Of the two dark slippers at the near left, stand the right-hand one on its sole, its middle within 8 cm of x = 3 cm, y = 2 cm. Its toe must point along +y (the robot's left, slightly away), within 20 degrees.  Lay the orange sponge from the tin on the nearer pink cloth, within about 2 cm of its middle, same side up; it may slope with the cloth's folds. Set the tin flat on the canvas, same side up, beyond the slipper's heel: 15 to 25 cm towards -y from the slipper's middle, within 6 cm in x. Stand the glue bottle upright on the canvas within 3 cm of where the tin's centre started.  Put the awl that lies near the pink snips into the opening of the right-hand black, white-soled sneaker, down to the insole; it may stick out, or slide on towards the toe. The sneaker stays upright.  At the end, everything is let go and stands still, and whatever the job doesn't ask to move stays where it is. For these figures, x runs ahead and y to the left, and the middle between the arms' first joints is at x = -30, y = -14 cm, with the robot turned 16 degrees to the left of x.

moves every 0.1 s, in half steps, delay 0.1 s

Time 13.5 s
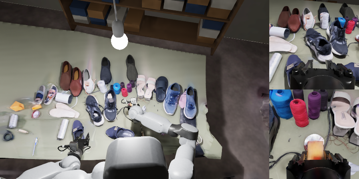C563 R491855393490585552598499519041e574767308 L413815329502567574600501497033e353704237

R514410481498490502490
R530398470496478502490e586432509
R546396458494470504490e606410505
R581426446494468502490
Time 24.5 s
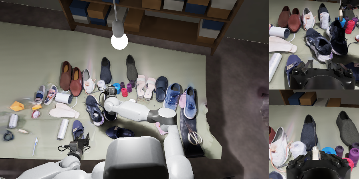C563 R447819419483563576598513512016e541753327 L413815329502567574600501497033e353704237

R497496516
R499496508
R502496504
R500494504
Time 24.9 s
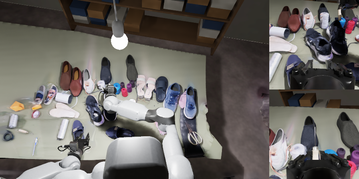C563 R446819421483562576599513511016e539753327 L413815329502567574600501497033e353704237

R500494504
R500496504
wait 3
R500514494
R501530488
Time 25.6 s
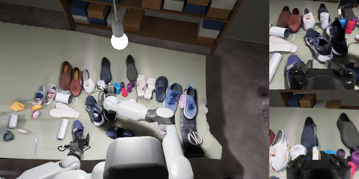C563 R446819421483561577599513511016e539754326 L413815329502567574600501497033e353704237

R500560474
R501576468
R503572468
R504558476
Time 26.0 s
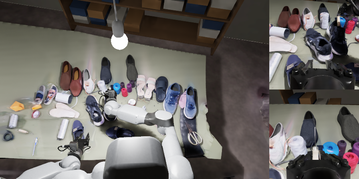C563 R446831416483562577599513511016e538758323 L413815329502567574600501497033e353704237

R501538484e493526481
R501530486e495522484
R501520490
R500514494
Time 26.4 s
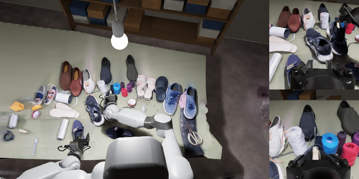C563 R446837414483562577599513511016e537761321 L413815329502567574600501497033e353704237

R500508498500500500526
R500506498500500500526
R500504498500500500521
R500504496500500500506
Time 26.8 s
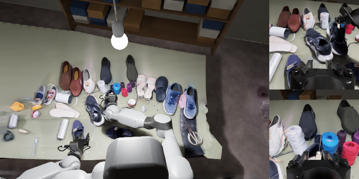C563 R446838414483561577598513511040e537762320 L413815329502567574600501497033e353704237

R500504496
R500504496
hold
hold
